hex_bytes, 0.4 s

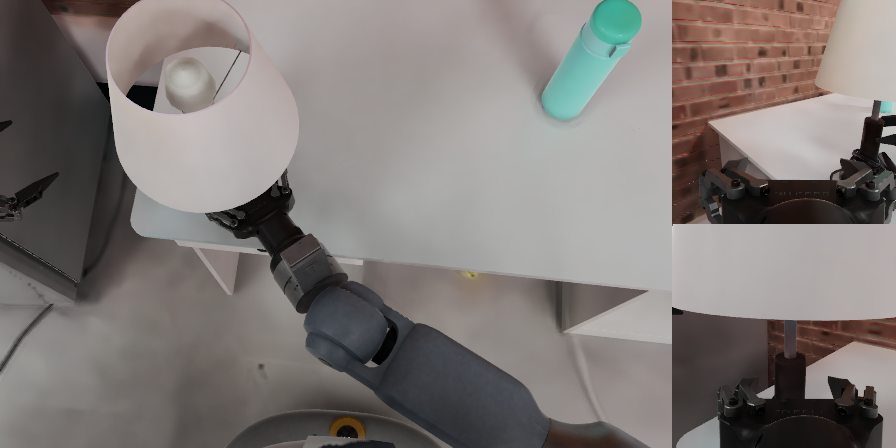R -152 854 361, -56 20 80, 82 0 57, 76. L -390 813 360, 69 26 67, 70 -1 -72, 100. Camera 967, 0 95 30, 100 0 0

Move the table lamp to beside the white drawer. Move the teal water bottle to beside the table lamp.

7C17FA5478B27FA7CD43680080080080080080007C
